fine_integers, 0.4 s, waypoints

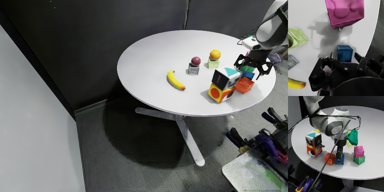R 468 -166 39, 0 1 -100, -91 -42 0, 88. Camera 147 537 533, 66 -24 -71, -42 -90 -8
46769,-16604,3933,-26477,16843,108,8765

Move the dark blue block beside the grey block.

46483,-16651,3867,-26545,16888,-15,8816
